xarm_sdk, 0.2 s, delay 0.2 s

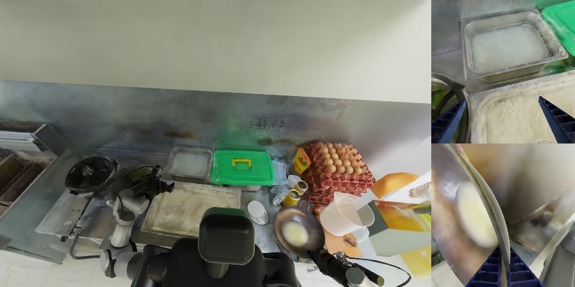R 156 -495 61, 58 19 -79, -75 -24 -61, 8. L 436 318 250, 78 -21 -59, -27 -96 -2, 103. Camera -79 -3 1144, 68 4 -73, 6 -100 0
right.set_servo_cartesian([156.2, -495.4, 60.8, -142.4, 0.2, -71.9])
right.set_gripper_position(62)
left.set_servo_cartesian([436.3, 318.2, 250.3, -178.1, -53.5, -17.4])
left.set_gripper_position(850)

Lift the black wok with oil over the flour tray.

right.set_servo_cartesian([129.9, -474.9, 137.0, -142.0, -0.1, -71.9])
right.set_gripper_position(0)
